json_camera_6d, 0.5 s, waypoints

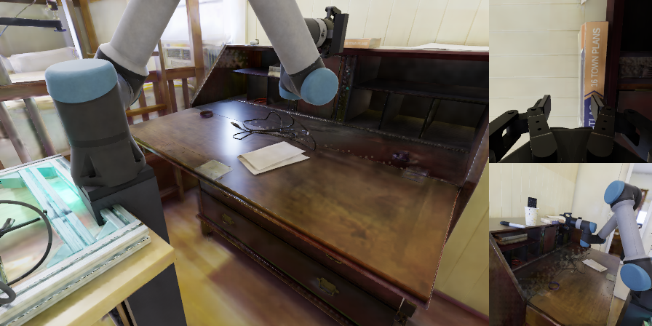R 300 -414 760, 68 -36 64, 1 88 48, 50. Camera 285, 0 -88 -47
{"arm": {"position": [0.300, -0.414, 0.760], "rotation": [0.732, 0.319, -0.602, 0.014, 0.876, 0.481], "gripper": 0.050}}

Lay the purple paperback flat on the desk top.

{"arm": {"position": [0.315, -0.422, 0.774], "rotation": [0.732, 0.321, -0.601, 0.013, 0.875, 0.484], "gripper": 0.050}}
